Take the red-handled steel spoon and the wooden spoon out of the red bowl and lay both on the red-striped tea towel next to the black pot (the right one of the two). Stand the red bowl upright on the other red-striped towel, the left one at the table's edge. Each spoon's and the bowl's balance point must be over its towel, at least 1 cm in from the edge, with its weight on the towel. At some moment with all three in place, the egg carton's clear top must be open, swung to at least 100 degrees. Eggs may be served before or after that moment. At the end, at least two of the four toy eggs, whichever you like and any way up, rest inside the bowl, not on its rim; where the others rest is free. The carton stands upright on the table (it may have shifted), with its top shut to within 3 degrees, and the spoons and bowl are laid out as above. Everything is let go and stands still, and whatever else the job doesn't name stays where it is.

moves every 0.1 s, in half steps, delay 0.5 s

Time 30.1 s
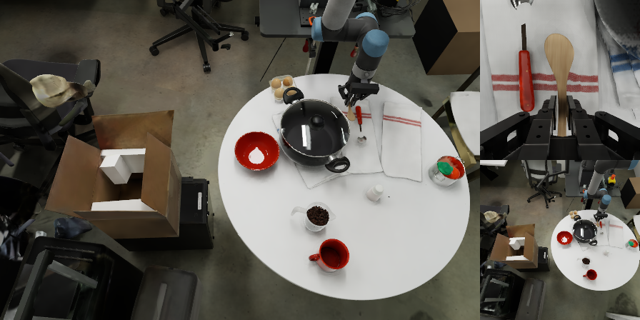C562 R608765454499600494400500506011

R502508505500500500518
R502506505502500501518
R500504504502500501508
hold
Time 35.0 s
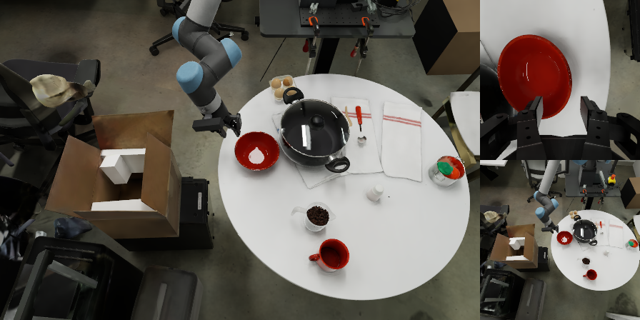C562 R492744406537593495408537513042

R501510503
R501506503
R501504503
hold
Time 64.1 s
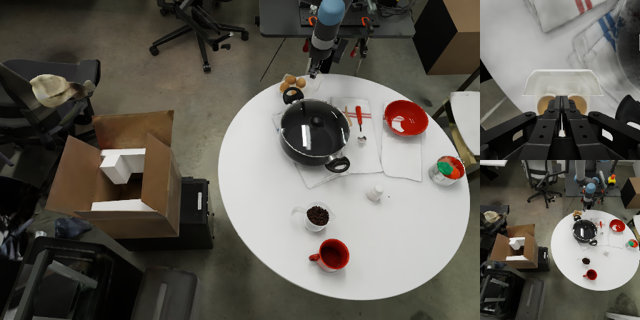C562 R570745474500600500456500410001

R435504507500592500527
R435506504500606500534
R439508500500602500531
R443508497500594500528
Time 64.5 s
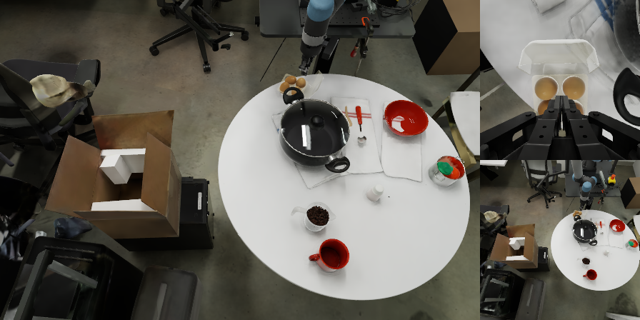C562 R561744477501600500452500412014

R454506496499574502517
R466504496499556502514
R477504497499536502500
R486502497500522500500
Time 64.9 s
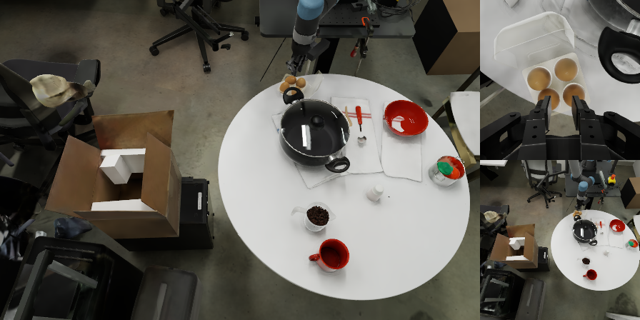C562 R554745478501600500422500437038

R490502497500512500500
R495502497
R496502498
R497502496
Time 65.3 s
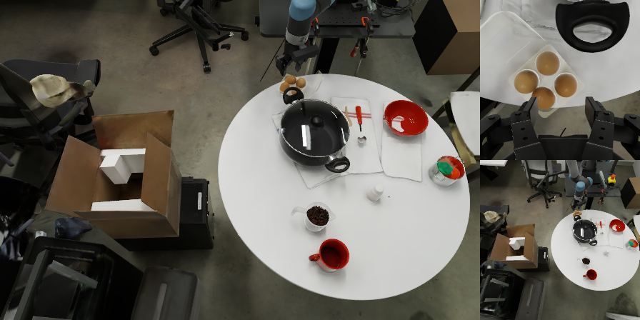C562 R549745478500600500408500461054

hold
hold
hold
hold
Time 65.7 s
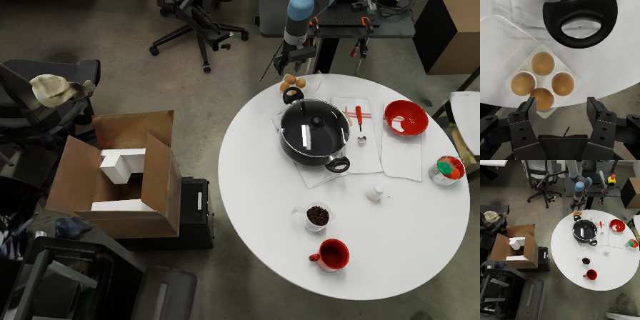C562 R548745478500600500405500467056

hold
hold
R502512501
R501522498
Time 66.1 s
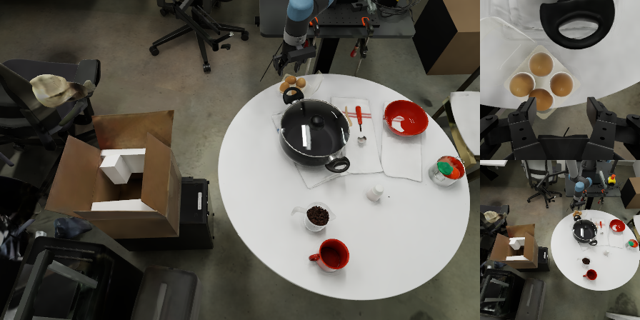C562 R548746478500600500405500468056

R500548496
R501570494
R501580494
R500582496
R502580496
R501578498
R500566500
R502556501
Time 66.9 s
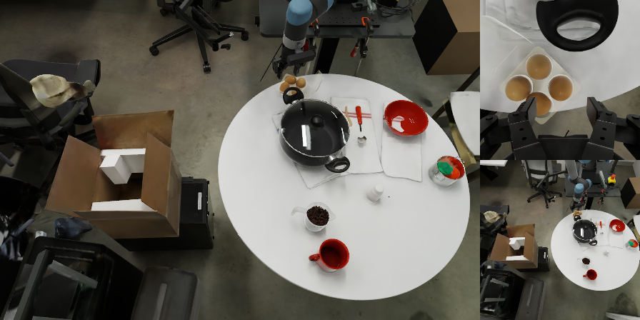C562 R547750477500600500405500468056

R502538501
R502524501
R502514501
R502508501
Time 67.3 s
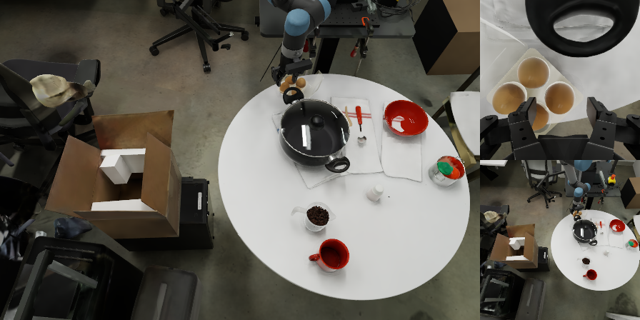C562 R547761476500600500405500468056

R502506501500500500460
R502504501500500500460
R502502501500500500460
R502500501500500500460
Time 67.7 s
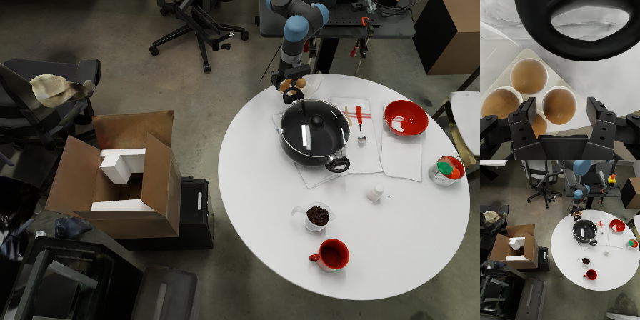C562 R547765476500600500405500468056

R500500500500500500460
R501496503500500500463
R501484503500500500463
R501472503500500500463
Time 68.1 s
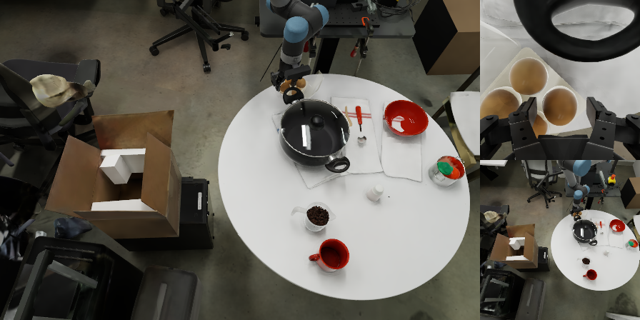C562 R547766476500600500405500468047

R499444502
R498418499
R498402499
R498392499
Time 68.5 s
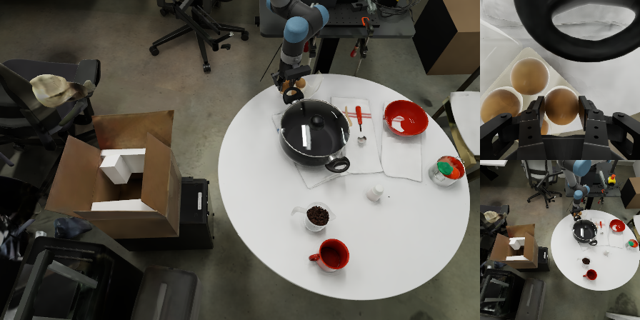C562 R547766476500600500405500468037

R500406500
R499422502
R499446502
R499466502
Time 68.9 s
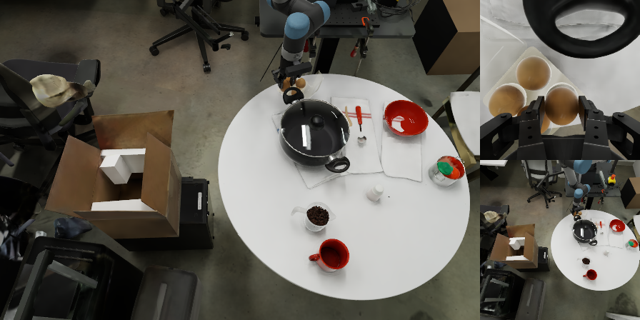C562 R548761477500600500405500468037

R500480500
R500488500
R500492500
R500494500
